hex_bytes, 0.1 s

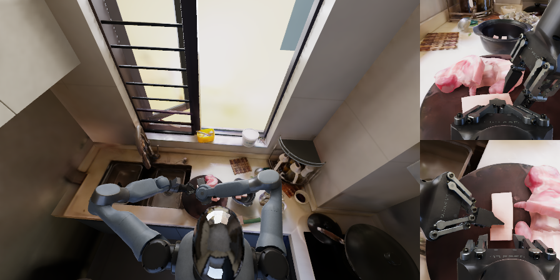R -40 1163 463, -9 94 33, 96 0 27, 44. L -47 1159 486, 82 57 8, 10 0 -99, 0. Camera 1433, 1 76 64, 100 -2 0

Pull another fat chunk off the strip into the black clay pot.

8017FF7F48008008009EB8077FE7FE800800800FFF
